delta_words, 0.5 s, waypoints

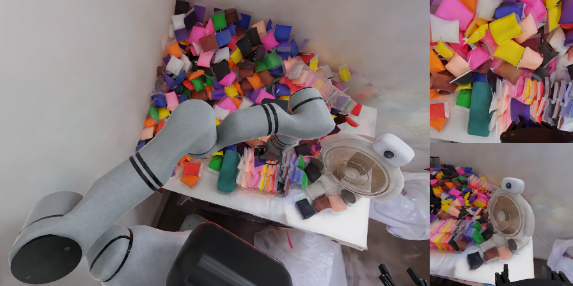R 459 588 -131, 11 60 79, 99 -3 -11, 64. L 159 643 184, -4 100 0, 99 4 -12, 12. Camera 796, -1 94 35, 100 1 0

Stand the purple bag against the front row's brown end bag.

L right 124 down 28 near 88 tipnear 3 cw 14 tipright 21 close 12
